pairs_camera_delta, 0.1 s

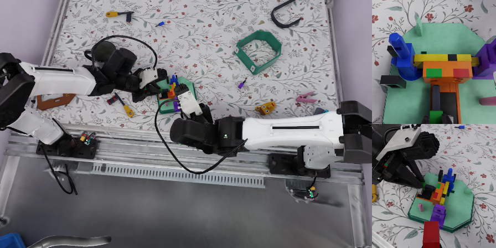R -8 -47 745, -38 -51 77, 89 -44 14, 5. L -103 -120 882, 71 10 70, 17 94 -31, 10. Camera 854, 1 -31 -95

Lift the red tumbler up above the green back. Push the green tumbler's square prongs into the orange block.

R: position x=+0 y=+0 z=+0 rotation rx=+0.1 ry=+0.0 rz=+0.0 grip=-5 | L: position x=+4 y=-4 z=-1 rotation rx=+0.4 ry=-0.3 rz=+0.1 grip=-10
